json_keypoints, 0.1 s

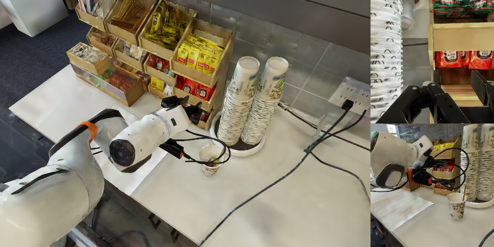R 606 -205 229, 92 2 -40, -2 100 1, 47. Camera 170 -472 836, 47 32 -82, 57 -83 0
{"arm": {"points": [495.9, -207.8, 277.1, 606.6, -238.5, 228.9, 605.2, -171.3, 229.7]}}

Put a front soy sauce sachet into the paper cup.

{"arm": {"points": [517.7, -213.6, 268.4, 631.7, -236.6, 223.7, 625.5, -169.5, 224.1]}}
